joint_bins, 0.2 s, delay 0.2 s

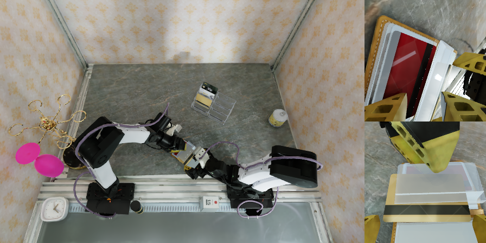R joints 73 75 3 39 20 13, 137 -54 29, 55 65 -52, 76 -65 0, 85. L joints -37 98 42 -4 42 -40, 183 -10 34, -16 -74 -65, -13 -64 76, 27. Camera -189 15 960, 49 -2 -87, -1 -100 2

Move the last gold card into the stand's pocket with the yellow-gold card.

127 129 128 129 128 126 217 128 128 128 128 128 127 77
